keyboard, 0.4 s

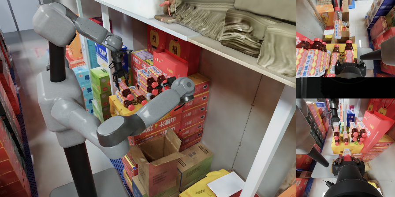R 66 683 959, -26 73 63, 90 -5 44, 38. L -163 717 1194, 17 94 -29, -86 0 -51, 56. Camera 1428, 0 55 83, 100 0 0

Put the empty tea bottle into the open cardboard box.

R> d2 f18 w5 k5 q2 l3 x12 L> f11 x18
